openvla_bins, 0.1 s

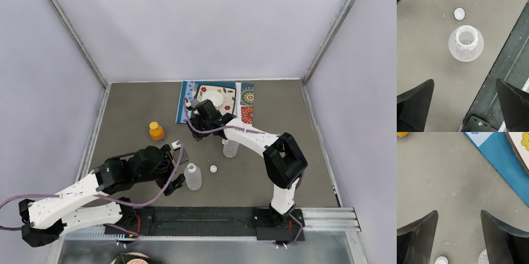R 5 -4 986, -43 -3 90, 75 -57 34, 60. L -82 150 784, 67 4 75, 46 76 -45, 87. Camera 964, -4 -50 -87

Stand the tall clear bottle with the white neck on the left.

128 128 128 128 129 127 179 128 128 128 128 128 128 255
